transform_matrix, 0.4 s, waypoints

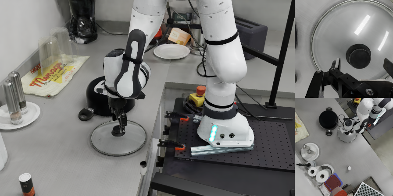R 404 2 66, 0 0 -100, -56 83 0, 84. Camera 91 1143 947, 14 -84 -53, -99 -16 0
matrix: -0.828 -0.561 -0.004 0.404 -0.561 0.828 -0.004 0.002 0.005 -0.001 -1.000 0.066; gripper: 0.084

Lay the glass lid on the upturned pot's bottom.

matrix: -0.824 -0.567 -0.001 0.406 -0.567 0.824 -0.001 0.002 0.001 -0.001 -1.000 0.048
